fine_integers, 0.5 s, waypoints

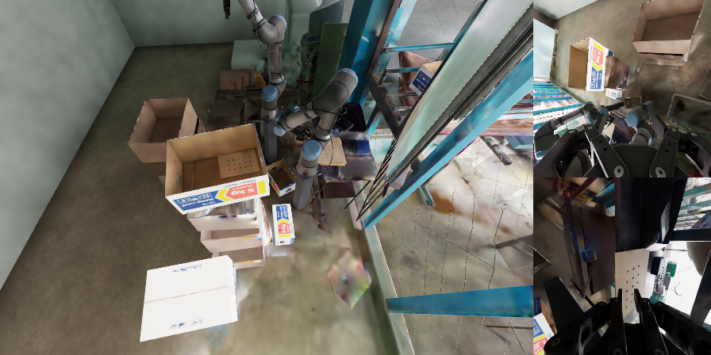R 133 -117 81, 64 -44 -63, 60 -23 77, 25. L -166 515 697, -23 -47 -85, 11 86 -51, 88. Camera -566 -970 1300, 19 49 -85, 91 -42 -4
13294,-11677,8055,19444,12125,4349,2504,-16586,51466,69673,-2414,-28364,7572,8756

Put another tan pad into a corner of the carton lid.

14669,-10902,5748,18016,12021,6995,2565,-16588,51448,69678,-2419,-28359,7582,8760
